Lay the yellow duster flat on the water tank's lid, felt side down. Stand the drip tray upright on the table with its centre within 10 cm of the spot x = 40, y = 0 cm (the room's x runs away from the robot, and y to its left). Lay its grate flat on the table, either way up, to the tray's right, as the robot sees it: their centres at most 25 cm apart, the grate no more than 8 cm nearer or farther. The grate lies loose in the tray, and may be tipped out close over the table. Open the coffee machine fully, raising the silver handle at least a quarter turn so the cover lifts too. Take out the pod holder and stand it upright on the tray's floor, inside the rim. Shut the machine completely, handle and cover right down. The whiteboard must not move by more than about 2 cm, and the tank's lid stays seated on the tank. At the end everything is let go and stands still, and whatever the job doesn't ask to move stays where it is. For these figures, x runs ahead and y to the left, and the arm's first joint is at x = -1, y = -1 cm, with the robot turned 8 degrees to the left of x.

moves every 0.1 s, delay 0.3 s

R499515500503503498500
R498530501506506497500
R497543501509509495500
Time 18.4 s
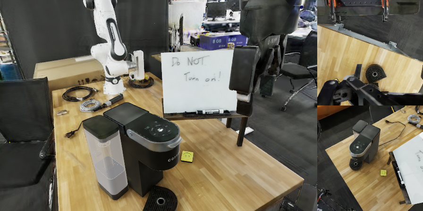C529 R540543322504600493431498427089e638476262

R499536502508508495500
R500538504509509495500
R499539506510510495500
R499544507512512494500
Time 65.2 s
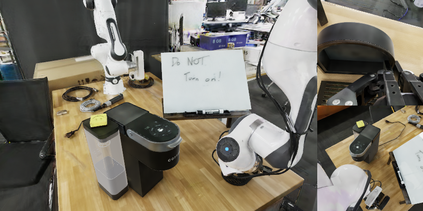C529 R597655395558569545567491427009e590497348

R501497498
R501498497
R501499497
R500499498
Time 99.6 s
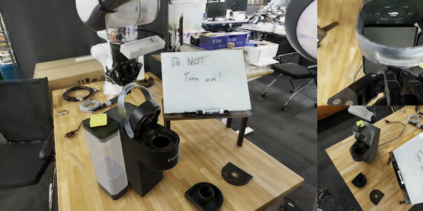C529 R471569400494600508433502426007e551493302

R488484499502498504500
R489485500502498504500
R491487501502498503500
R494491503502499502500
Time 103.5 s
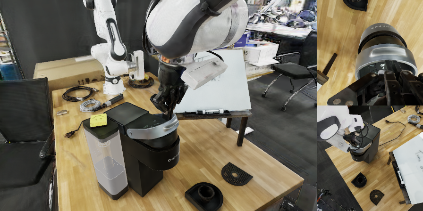C529 R504576368488599510434499425007e585471276

R510526487
R510525487
R509525488
R508525489
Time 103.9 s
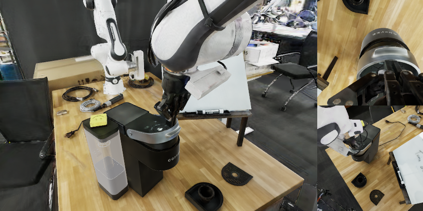C529 R506580368488599511433500425007e585471276

R508525489
R507522490
R507519490e504498511
R506517491
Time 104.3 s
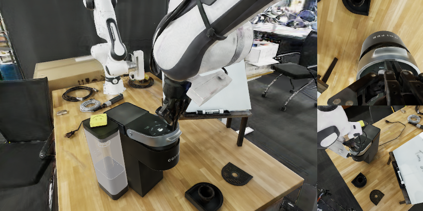C529 R507583367488599511434501425007e585471276

R506516491498499498500
R507516490498499498500
R508515490498500498500
R506513491
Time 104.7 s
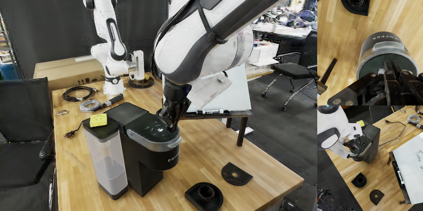C529 R507585367488599511434500425007e585471277

R503509493
R501504496
R499501498
hold
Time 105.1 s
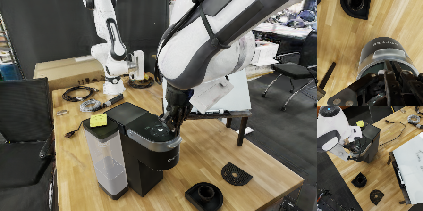C529 R509588365489599509434500425007e586471279

hold
hold
hold
hold
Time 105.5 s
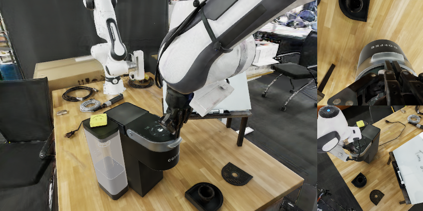C529 R508589364489599509434500425007e586470279

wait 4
R505484496500500500505
R510469492500500500505
R521457483500499499540
R529451474500498499536
R535449468501498499540
R540451463502498499540
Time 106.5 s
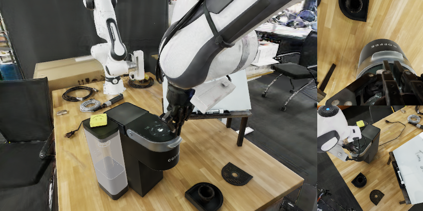C529 R509586364489599509433499426013e587471276

R533466471502498499540
R524480480502498500540
R515493488501498500538
R510500492499498501530
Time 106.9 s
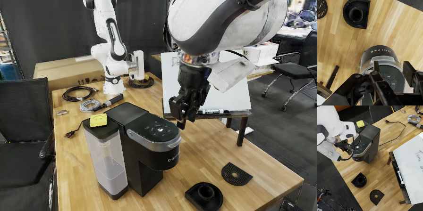C529 R517572357490599508433499426046e592473260

R507501493498498501521
R504501494497498501512
R503500495
R502499496
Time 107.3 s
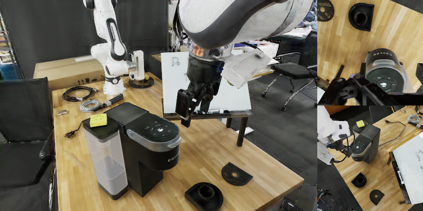C529 R521568354491599511433502426081e594477251

R501499498
hold
hold
hold
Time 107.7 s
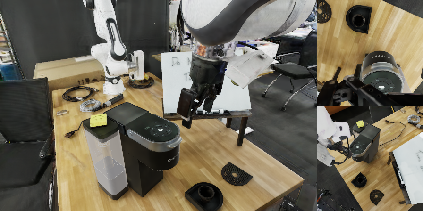C529 R522569353490599509434500425089e594477250

hold
hold
hold
hold
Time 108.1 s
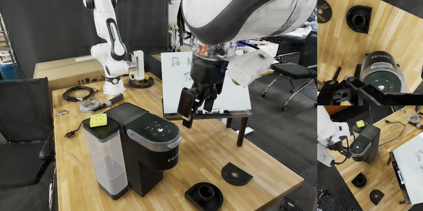C529 R522568353490599509434500425089e594477249

hold
hold
hold
hold
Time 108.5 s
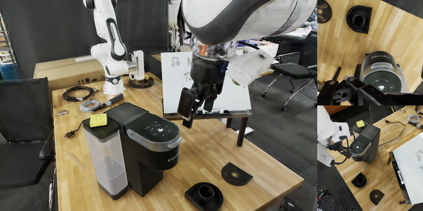C529 R522568353490599509434500425089e594477249

hold
hold
hold
hold
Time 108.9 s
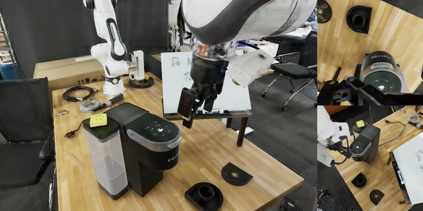C529 R522568353490599509434500425089e594477249

done
